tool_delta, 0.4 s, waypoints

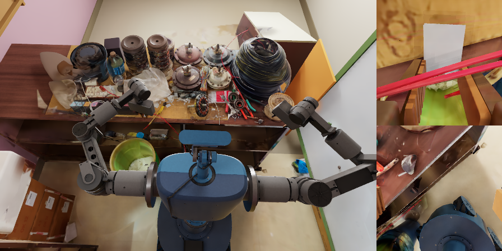R 472 988 558, 0 96 28, 71 20 -68, 68. L -252 1098 654, 0 100 1, 95 0 -31, 19. Camera 1131, 0 88 47, 100 0 0

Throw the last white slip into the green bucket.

R500500500 L495502487500500499481
